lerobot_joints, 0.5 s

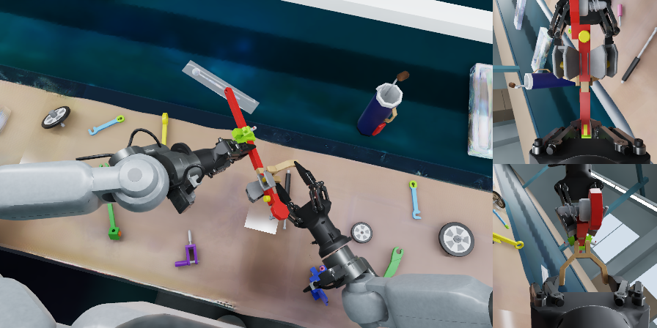R joints 11 38 -118 111 4 6 68, 398 -53 175, 71 70 0, 44 -44 79, 74. L joints 5 -28 54 -130 28 24 31, 425 33 205, 56 -56 -61, -43 43 -79, 14. Camera 136 -28 1060, 28 7 -96, 24 -97 0
{"right_j1.pos": 11.1, "right_j2.pos": 37.6, "right_j3.pos": -117.6, "right_j4.pos": 111.3, "right_j5.pos": 3.6, "right_j6.pos": 6.4, "right_j7.pos": 68.2, "right_grip.pos": 83, "left_j1.pos": 4.5, "left_j2.pos": -28.3, "left_j3.pos": 53.9, "left_j4.pos": -129.8, "left_j5.pos": 28.0, "left_j6.pos": 24.3, "left_j7.pos": 30.6, "left_grip.pos": 16}

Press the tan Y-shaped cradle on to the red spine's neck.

{"right_j1.pos": 10.8, "right_j2.pos": 38.2, "right_j3.pos": -117.2, "right_j4.pos": 111.9, "right_j5.pos": 3.9, "right_j6.pos": 6.0, "right_j7.pos": 68.4, "right_grip.pos": 71, "left_j1.pos": 4.5, "left_j2.pos": -28.3, "left_j3.pos": 53.9, "left_j4.pos": -129.8, "left_j5.pos": 28.0, "left_j6.pos": 24.3, "left_j7.pos": 30.6, "left_grip.pos": 0}
